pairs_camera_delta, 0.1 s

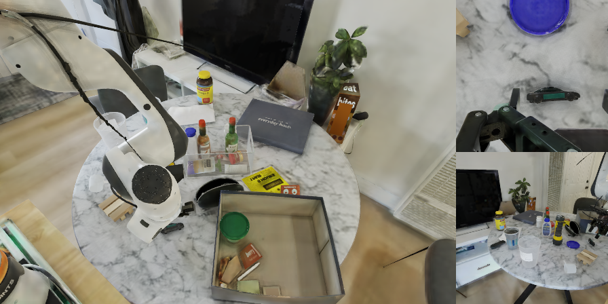R -172 194 756, -12 40 91, 98 -13 18, 88. Camera 743, 2 -71 -71

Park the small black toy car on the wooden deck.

position x=-1 y=+1 z=+2 rotation rx=-13.5 ry=+2.7 rz=-2.1 grip=-1
